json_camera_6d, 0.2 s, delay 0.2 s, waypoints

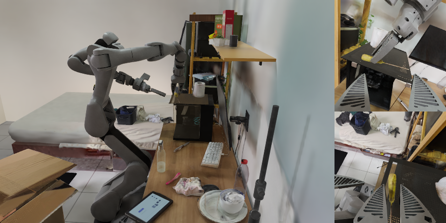R 69 -139 1947, -6 74 67, 99 -6 15, 38. L -22 -122 1891, 93 38 4, 4 2 -100, 119. Camera 862, 0 -94 -34
{"right": {"position": [0.069, -0.139, 1.947], "rotation": [-0.150, -0.675, 0.723, 0.987, -0.058, 0.151], "gripper": 0.038}, "left": {"position": [-0.022, -0.122, 1.891], "rotation": [0.376, -0.927, -0.002, 0.038, 0.018, -0.999], "gripper": 0.119}}

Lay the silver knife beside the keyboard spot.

{"right": {"position": [0.069, -0.145, 1.938], "rotation": [-0.151, -0.674, 0.724, 0.986, -0.053, 0.156], "gripper": 0.042}, "left": {"position": [-0.022, -0.122, 1.891], "rotation": [0.376, -0.927, -0.002, 0.038, 0.018, -0.999], "gripper": 0.119}}
